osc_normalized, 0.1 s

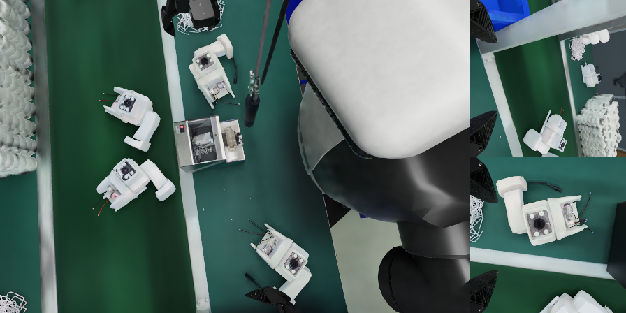R 292 -395 172, 13 7 -99, 98 13 14, 92. L 270 333 245, 78 -23 -58, -28 -96 -1, 92. Camera 245 91 894, -3 -16 -99, -99 15 0

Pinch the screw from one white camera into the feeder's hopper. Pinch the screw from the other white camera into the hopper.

[-0.023, 0.014, -0.022, -0.026, 0.051, 0.099, -1.00, 0.000, 0.000, 0.000, 0.000, 0.000, 0.000, -1.00]
